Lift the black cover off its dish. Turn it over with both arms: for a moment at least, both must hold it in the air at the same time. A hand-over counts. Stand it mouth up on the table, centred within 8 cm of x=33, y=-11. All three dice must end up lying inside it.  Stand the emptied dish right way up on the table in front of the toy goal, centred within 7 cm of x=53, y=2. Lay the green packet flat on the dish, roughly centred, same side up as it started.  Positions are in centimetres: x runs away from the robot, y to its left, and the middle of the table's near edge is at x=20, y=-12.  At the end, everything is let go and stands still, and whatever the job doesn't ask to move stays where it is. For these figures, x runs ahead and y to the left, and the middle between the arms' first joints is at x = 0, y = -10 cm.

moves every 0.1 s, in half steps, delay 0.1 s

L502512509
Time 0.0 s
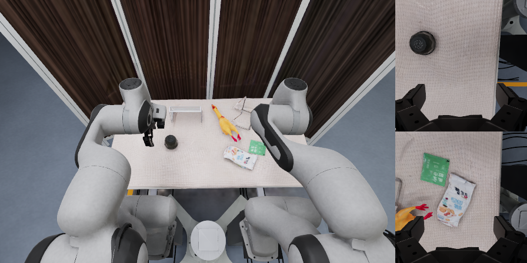C558 R571702366499600501497501400085e568618246 L443702365501600499502499400085e444618248

L506522516
L509540529
L513548536
L513554539
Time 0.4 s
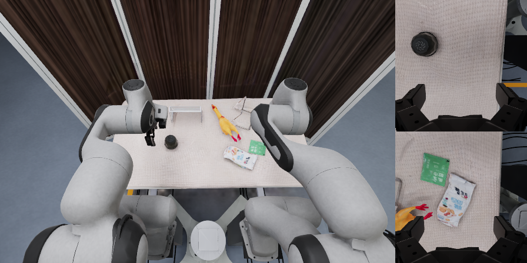C558 R571702366499600501497501400085e568618246 L444709369500600499502499400085e444615254

L515554538500502500500
L515552538
L514552541
L513552542
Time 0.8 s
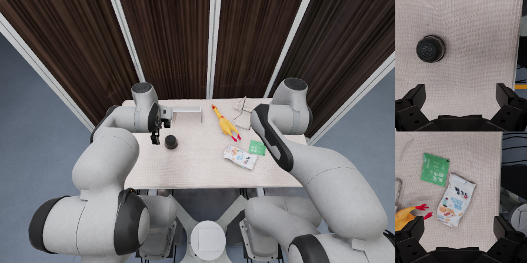C558 R571702366499600501497501400085e568618246 L447720377500600499501499400085e444611267

L514554541
L516552539501502502500
L514552541
L511552540
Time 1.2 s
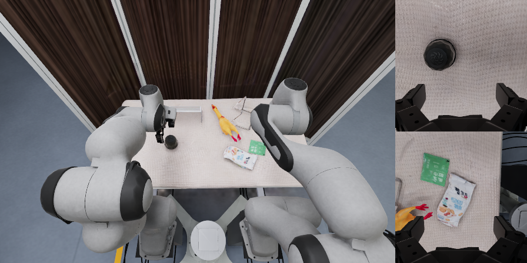C558 R571702366499600501497501400085e568618246 L450731385500600499500499400085e444610282

L511554540
L512554538
L512548532
L506532522
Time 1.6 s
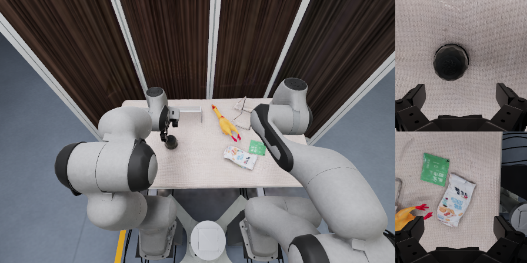C558 R571702366499600501497501400085e568618246 L452742392500600499500499400085e445611295

L503526516
L505526512
L505530512
L505526512
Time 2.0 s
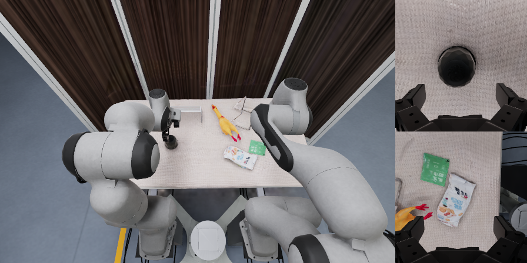C558 R571702366499600501497501400085e568618246 L453747394500600499500499400085e445612302

L502514509
L501512504
L501516502
L501518502
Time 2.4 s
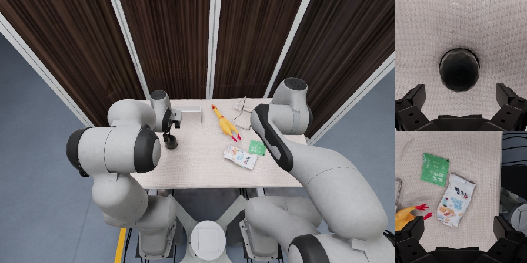C558 R571702366499600501497501400085e568618246 L453750395500600499500499400085e446613306

L501518502
L501514502
L501508502
hold
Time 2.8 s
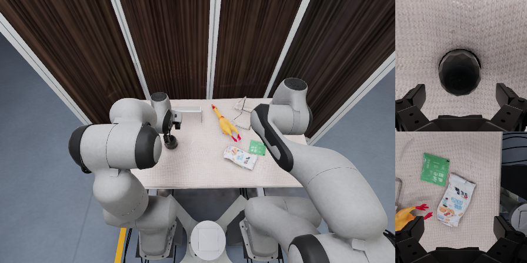C558 R571702366499600501497501400085e568618246 L453753395500600499500499400085e446614308

hold
hold
L501514502
L501530502
L500552500
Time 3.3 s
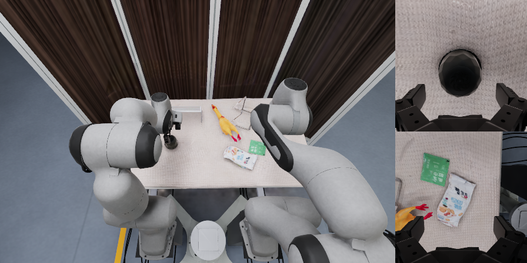C558 R571702366499600501497501400085e568618246 L453755396500600499500499400085e446615311

L498562501
L498552501
L500538503
L500516503503502500460
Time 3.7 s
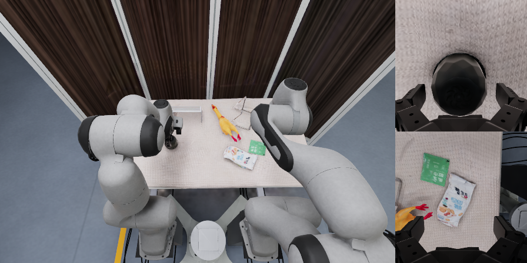C558 R571702366499600501497501400085e568618246 L453765395500600499500499400085e446618318

L500504503502502499460
L499500498500500500460
L499498498500500500460
L499500498500500500460
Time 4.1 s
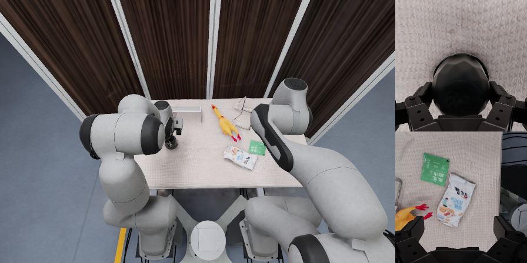C558 R571702366499600501497501400085e568618246 L453766396500600500499500400066e446618319

L500500500500500500460
L500476500500500500460
L500452500
R488506505499500508460 L515438492498500486490
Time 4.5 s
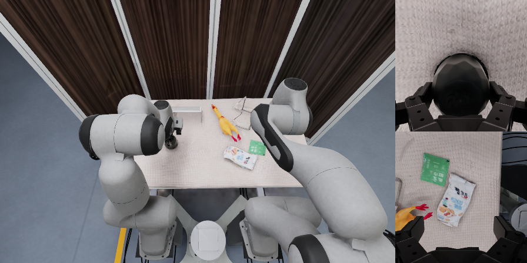C558 R571702366499600501497501400085e569618247 L453762396500600500499500400066e446617316

R478510508499500517460 L529446485498500470490
R464518516499498530460 L537466481500500460490
R456522520499498535460 L535474485501500462490
R449524521500498540470 L541476486500500460490
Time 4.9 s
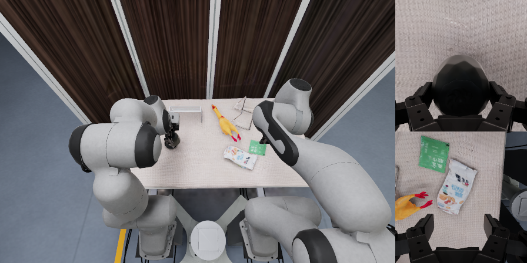C558 R564705368481598501497500400052e572616251 L459753393523597500500500400066e445614308

R449524521499498538480 L539474487500502460490
R449522521500498540489 L538474488500502460490
R449522521500496540500 L536472487501500462490
R450522522500498540500 L538472488501500462490
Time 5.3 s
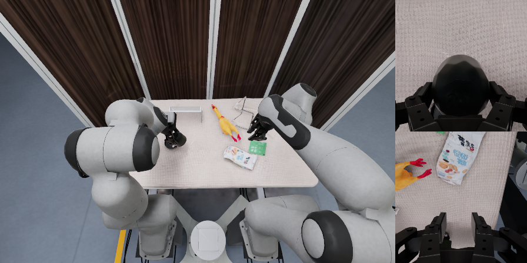C558 R554709372454589500499499400032e577613259 L467748390549587499499499400066e444613305

R449524521499498538500 L536472487501500462490
R450522522500498540500 L535474488500500460490
R449520524500498540500 L535474488501500462490
R452520524500498540500 L536474490501500462490
